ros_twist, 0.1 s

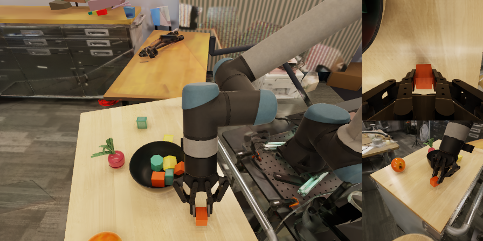R 486 141 52, 8 40 -91, -96 29 4, 26. Camera 604 360 547, -22 -73 -65, -96 29 0

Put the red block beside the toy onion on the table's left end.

twist: {linear: {x: 0.003, y: -0.002, z: -0.013}, angular: {x: 0.00, y: 0.00, z: 0.00}}
gripper: {position: 0.000}
